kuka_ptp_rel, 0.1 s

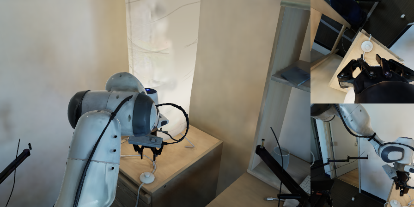R joints 2 43 -2 -94 2 139 -1, 697 16 118, 3 0 -100, 1 100 0, 53. Camera -319 -217 986, 85 17 -49, 20 -98 0

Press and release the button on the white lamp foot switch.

PTP_REL {A1 -0.04, A2 -0.07, A3 0.04, A4 -0.02, A5 0.04, A6 -0.05, A7 -0.03}
GRIP(87.5)
